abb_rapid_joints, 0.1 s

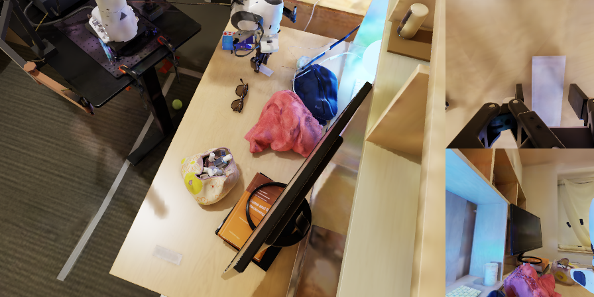R joints 13 42 14 -109 -20 148 37, 541 282 14, -2 -1 -100, -6 100 -1, 53. Camera 1074 -530 1138, -31 33 -89, 74 67 -1
MoveAbsJ [12.7,42.2,14.4,-109.2,-19.7,148.2,36.9], vmax, fine, tool0;
g_MoveTo 53.5;

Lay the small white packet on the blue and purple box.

MoveAbsJ [12.7,44.2,14.2,-108.1,-20.2,149.9,36.3], vmax, fine, tool0;
g_MoveTo 54.1;
